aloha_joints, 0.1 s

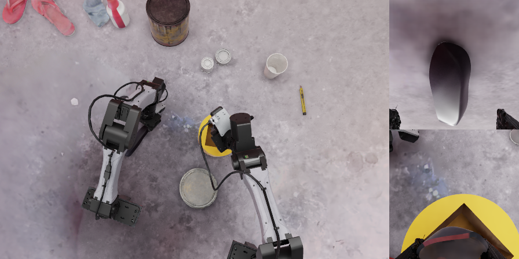R joints 32 110 84 -30 -16 -20, 391 17 311, 31 51 -80, 83 -55 -3, 36. L joints 1 151 96 -61 -7 15, 333 308 60, -44 12 -89, -27 -96 0, 62. Camera 235 35 1291, 12 5 -99, 34 -94 -1
[0.017, 2.639, 1.675, -1.058, -0.129, 0.254, 0.66, 0.559, 1.926, 1.464, -0.520, -0.274, -0.342, 0.39]

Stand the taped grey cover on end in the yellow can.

[0.017, 2.639, 1.675, -1.058, -0.129, 0.254, 0.67, 0.561, 1.952, 1.421, -0.338, -0.281, -0.315, 0.33]
